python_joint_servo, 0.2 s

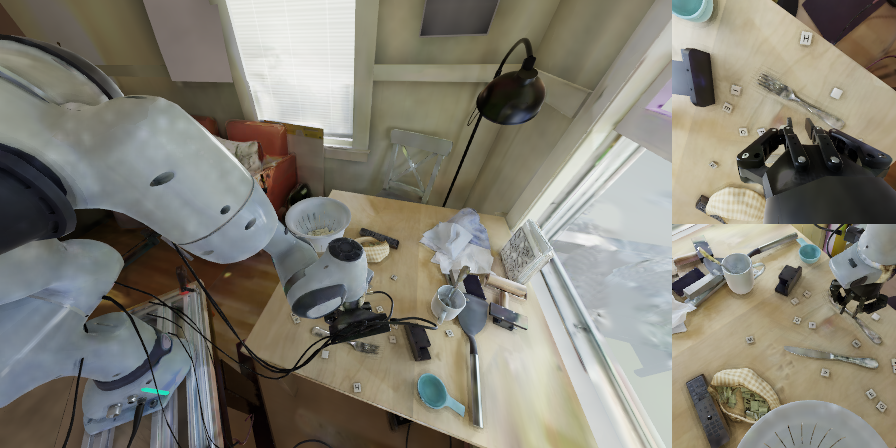R joints -28 23 9 -137 -18 161 -74, 480 -143 56, 2 -2 -100, -95 30 -3, 29. Camera 330 -358 709, 35 64 -68, 87 -49 -2
arm.servo_j([-0.483, 0.408, 0.158, -2.386, -0.307, 2.812, -1.289])
arm.gripper.move(0.029)

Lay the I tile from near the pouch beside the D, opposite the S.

arm.servo_j([-0.508, 0.585, 0.153, -2.056, -0.216, 2.628, -1.256])
